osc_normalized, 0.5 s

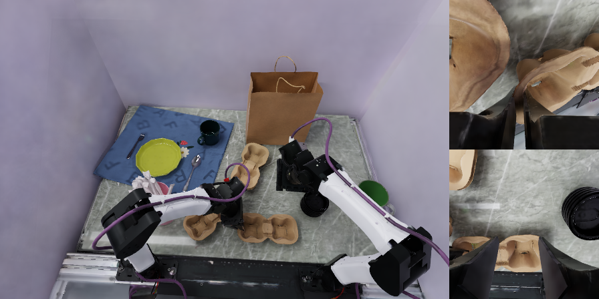R 261 -154 162, 44 4 -90, -1 -100 -5, 50. L 155 -6 40, 6 -44 -90, -1 -90 44, 9. Camera -120 39 935, 56 3 -83, 5 -100 0

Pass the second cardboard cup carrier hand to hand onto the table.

[0.368, -0.242, 0.060, 0.064, -0.021, -0.023, 0.16, 0.002, -0.003, 0.011, -0.011, -0.010, 0.007, 0.18]
